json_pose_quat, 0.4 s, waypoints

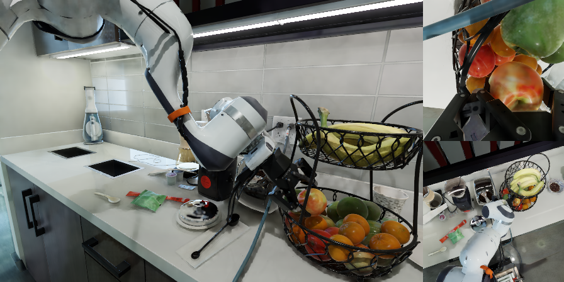R 553 -463 139, 14 -73 -66, 80 -30 51, 66. Camera 13 -479 402, 84 49 -22, 51 -86 3
{"arm": {"position": [0.553, -0.463, 0.139], "rotation": [0.390, 0.797, 0.443, -0.126], "gripper": 0.066}}

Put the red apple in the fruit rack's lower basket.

{"arm": {"position": [0.579, -0.495, 0.121], "rotation": [0.393, 0.791, 0.453, -0.125], "gripper": 0.026}}
